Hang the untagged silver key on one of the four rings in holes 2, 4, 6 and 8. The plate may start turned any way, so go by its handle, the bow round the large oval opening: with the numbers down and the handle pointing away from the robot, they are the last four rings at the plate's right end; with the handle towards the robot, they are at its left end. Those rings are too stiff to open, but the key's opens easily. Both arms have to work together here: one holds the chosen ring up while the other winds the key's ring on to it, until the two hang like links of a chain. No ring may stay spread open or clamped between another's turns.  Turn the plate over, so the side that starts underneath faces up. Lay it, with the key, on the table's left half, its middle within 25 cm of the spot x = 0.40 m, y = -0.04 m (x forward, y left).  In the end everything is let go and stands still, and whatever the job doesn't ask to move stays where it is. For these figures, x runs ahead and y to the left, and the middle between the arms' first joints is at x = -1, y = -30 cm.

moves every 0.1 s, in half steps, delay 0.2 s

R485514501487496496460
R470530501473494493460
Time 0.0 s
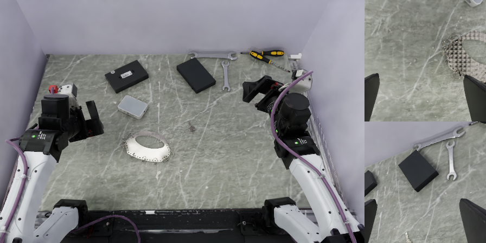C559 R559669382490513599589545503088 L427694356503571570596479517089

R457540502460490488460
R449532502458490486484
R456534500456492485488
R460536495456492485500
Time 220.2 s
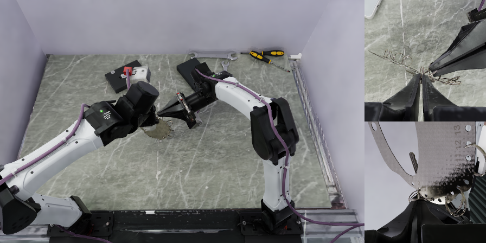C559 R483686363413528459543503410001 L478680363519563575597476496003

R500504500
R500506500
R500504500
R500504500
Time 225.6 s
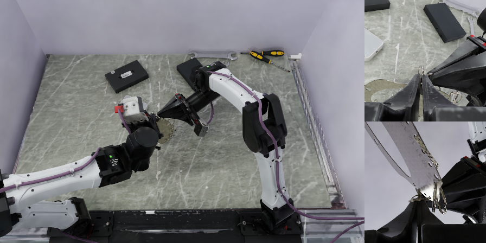C559 R483687362420530448536454419001 L478680362504517598593463503003

hold
hold
hold
hold
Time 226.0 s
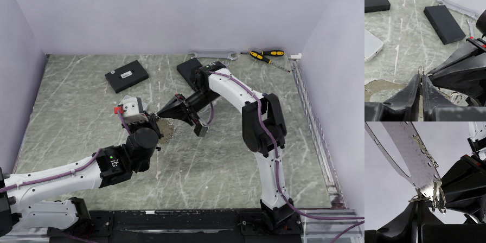C559 R483687362420529447536454419001 L478680362503516599593462504003

hold
L499502502
hold
L501502504
L501502504
L501502504
L503500505
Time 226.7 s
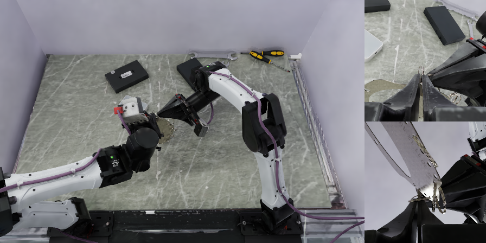C559 R483687362420529447536454419001 L478680362502516599592462504003

L503500503
L503500503
L503500503
L503500503
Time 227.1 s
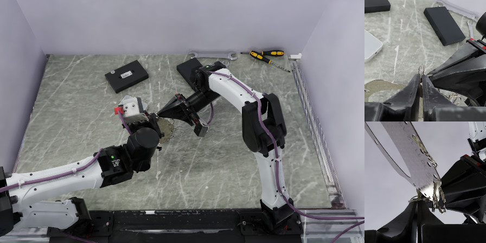C559 R483687362420529447536454419001 L478680362502515599592462504003

L503500503
hold
hold
hold
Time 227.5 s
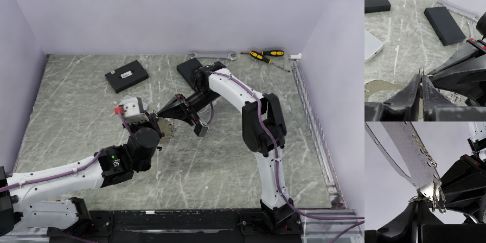C559 R483687362420529447536454419001 L478680362501515599592462505003

hold
hold
hold
hold
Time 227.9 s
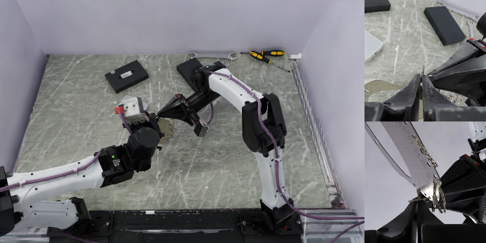C559 R483687362420529447536454419001 L478681362502516599592462504003

hold
L501498503
hold
L501500504
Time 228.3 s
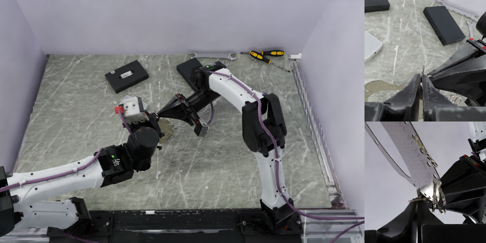C559 R483687362420529448536454419001 L478680363502516599592461504003

L501500504
L501502504
hold
hold
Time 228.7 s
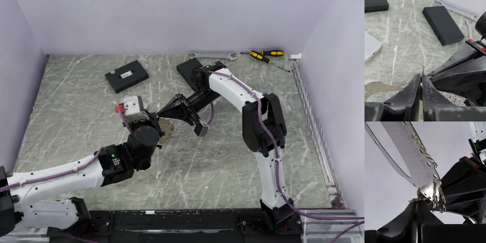C559 R483687362420529448536454419001 L479680363503516599592461504003

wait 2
L500500500
L501498498
L499494496
L500490494
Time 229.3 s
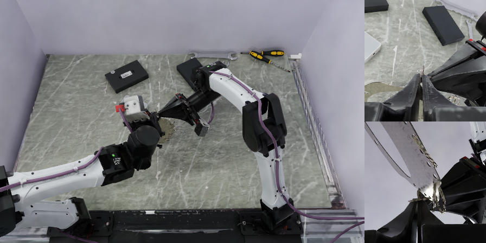C559 R484687362420529448536454419001 L479680363503516599592462504003

L499488491
L497486491
L495482490
L493482489
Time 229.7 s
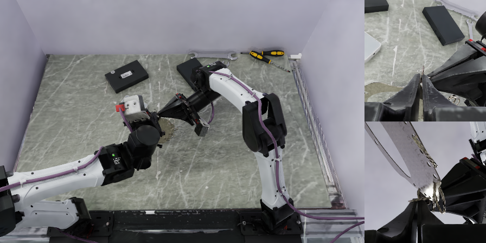C559 R484687362420529448536454419001 L479680363503516599592462504003

L493482489
L495482490
L495482490
L495482490
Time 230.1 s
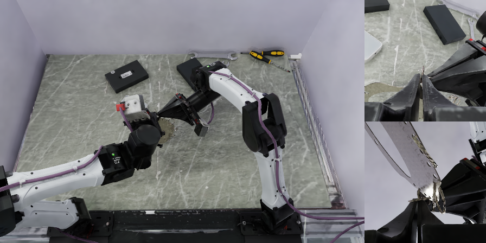C559 R484687362420529448536454419001 L479680363503517599593463504003

L492484491
L494484494
L495486496
R503504503 L498488499
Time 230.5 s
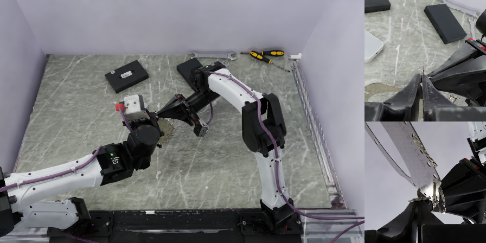C559 R483686361420528447537454419001 L478679362503517598593464504003

R505504504 L498490499
R505504504 L497490501
R505504504 L497490501
R504504506 L499490502
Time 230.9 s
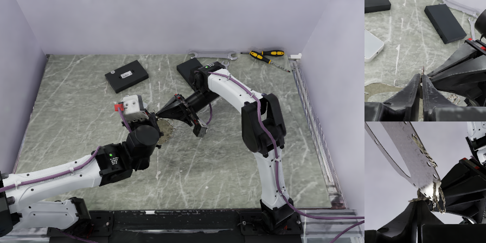C559 R483686361420528447538454420001 L478679362503517598593464504003

R503504505 L499490502
R503504503 L503494505
R503506503 L506496508
R503506505 L508498509
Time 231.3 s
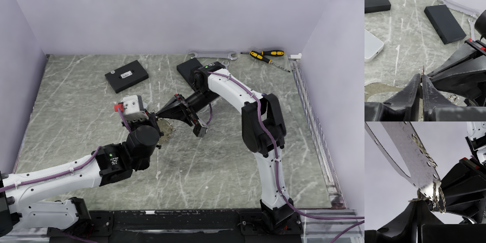C559 R483686361420528447538454420001 L478679362502517599593463504003

R503506505 L509498510
R503506503 L508496507
R503506503 L509494505
R501506503 L507494504
R501506503 L507494504
R501508503 L507496504
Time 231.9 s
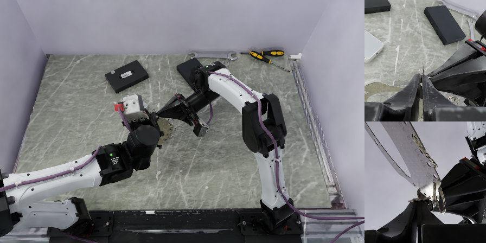C559 R483685361420528447538454419001 L478678362502517599593463504003

R501508503 L507496504
R501508503 L507496504
R501508503 L507496504
R501510503 L505496504
R499510502 L505498504
R499510502 L504498501
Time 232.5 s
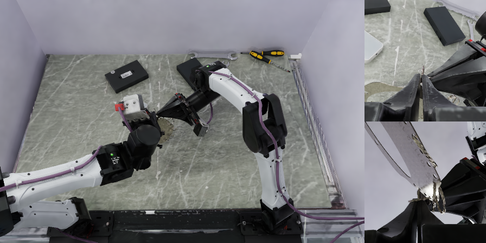C559 R483685361420528447537455419001 L478678362502517599593463505003

R497510501 L504498501
R498510499 L504498501
R498510499499498497514 L504500501
R498510499499498497508 L505504504
R498508499499498497506 L505506504
R491498495 L510518501497506501498
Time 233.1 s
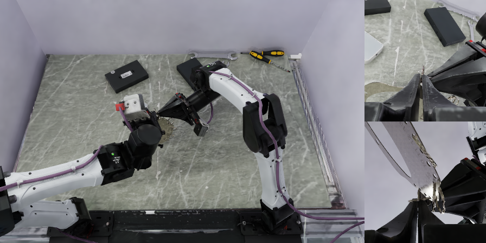C559 R484686362420529448536455419006 L478677363500516599593463506003

R488488492496498507500 L513528498494510506498
R493480496497498508500 L514536496490512509498
R497474497497498508500 L512540496490514511498
R502470501499498508500 L512540496490514511498
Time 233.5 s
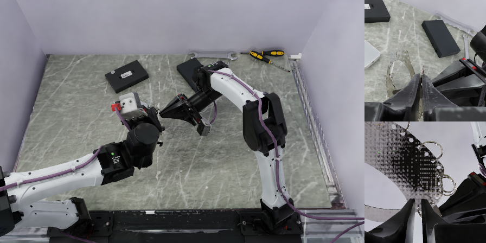C559 R485689363421533449534453418007 L477674364497511599590457508003

R508468507499498510500 L512540496489514513498
R513466511501498511500 L513540494489514513498
R520466515499500508500 L513540494489512513498
R523466518499500508500 L508538494492510512498
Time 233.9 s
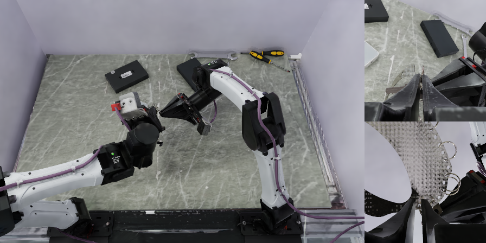C559 R485688363421532447535453419007 L478674363498512599590457507003

R523466514499500508500 L504534495492506512498
R516470503498502506500 L499526497495504509498
R509474497 L499510497
R504474493 L497502501
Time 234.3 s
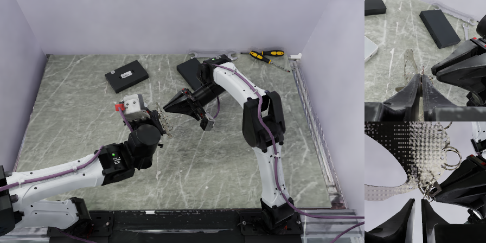C559 R488686367420532449535455418007 L480678363503515599592461504003

R503474492
R503474492 L497496501
R503474492 L497496501
R502476494 L497496501
